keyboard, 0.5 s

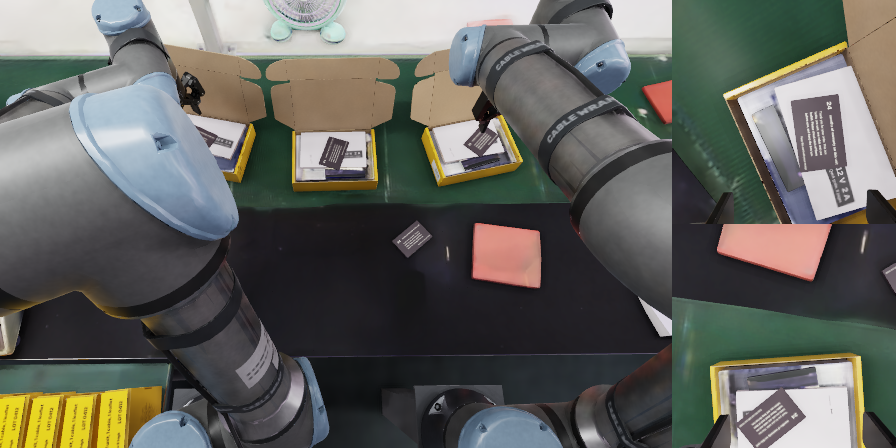R 347 706 476, 3 99 -11, -99 1 -17, 88. L -328 756 505, -4 100 3, 56 0 83, 88. Camera 903, 1 94 35, 100 -1 0

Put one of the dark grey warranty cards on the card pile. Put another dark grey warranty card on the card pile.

R> d11 f54 w34 i5 e41 l1 L> a2 f13 w7 q2 l1
